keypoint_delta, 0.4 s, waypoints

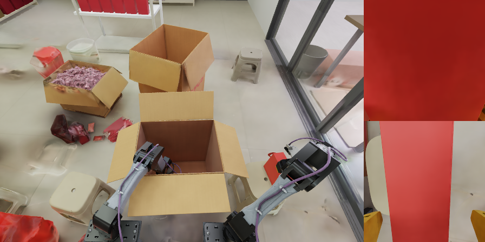R 541 855 395, -7 97 24, 99 4 12, 92. L -139 1188 440, -1 100 -2, 84 0 -55, 57. Camera 815, -1 77 64, 100 1 0

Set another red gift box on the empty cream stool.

R449424518498503483501497516 L500500500495500503504500497
